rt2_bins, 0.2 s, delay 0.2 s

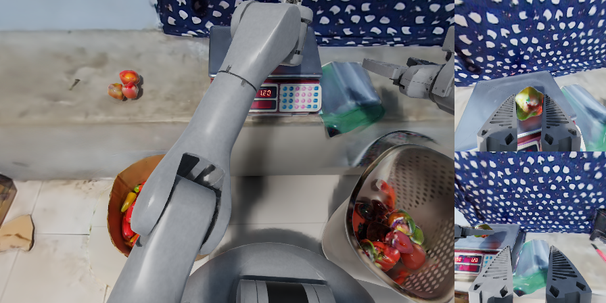R 719 -221 685, 85 11 -52, 12 -99 -2, 101. L 843 22 629, 75 -13 -65, -18 -98 -1, 71. Base. Camera 237 140 1117, 46 3 -89, 6 -100 0

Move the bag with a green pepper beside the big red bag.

0 128 128 128 128 128 128 38 127 126 128 127 129 127 119 128 128 128
